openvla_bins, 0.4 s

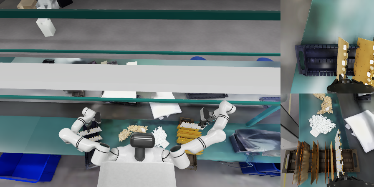R 499 259 1160, -24 52 82, 14 -82 56, 7. L -479 334 1265, -28 60 75, 27 79 -54, 6. Camera 1355, -1 -57 -82

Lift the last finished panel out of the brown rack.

93 130 126 127 130 130 0 125 133 133 127 126 129 0
